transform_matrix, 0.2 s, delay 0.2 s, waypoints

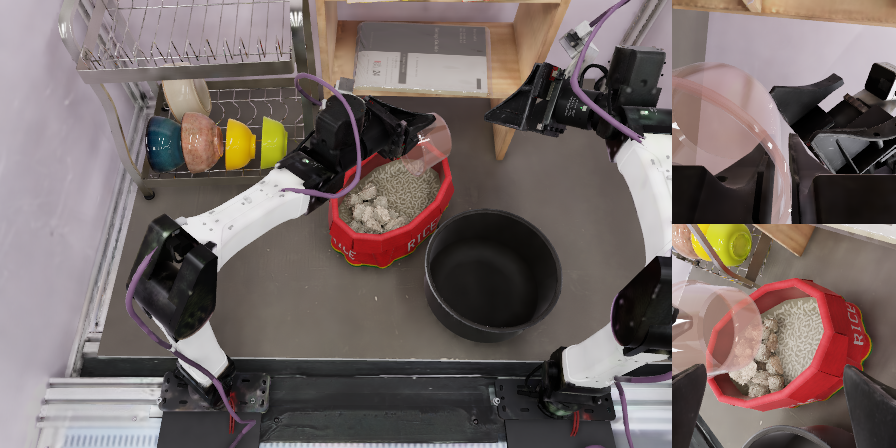R 407 -202 291, 59 72 -36, 41 -65 -64, 85. L 395 -71 294, 70 -68 -20, 13 -16 98, 6. Camera -160 36 950, 48 5 -88, 3 -100 -4
right matrix: 0.698 0.411 0.586 0.407 -0.225 -0.651 0.725 -0.202 0.680 -0.637 -0.362 0.291; gripper: 0.085
left matrix: 0.702 0.130 0.700 0.395 0.712 -0.155 -0.685 -0.071 0.019 0.979 -0.202 0.294; gripper: 0.006

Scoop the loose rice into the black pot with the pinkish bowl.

right matrix: 0.660 0.359 0.660 0.418 -0.203 -0.761 0.617 -0.241 0.723 -0.541 -0.430 0.276
left matrix: 0.678 0.147 0.720 0.419 0.730 -0.243 -0.638 -0.075 0.081 0.959 -0.272 0.253; gripper: 0.000
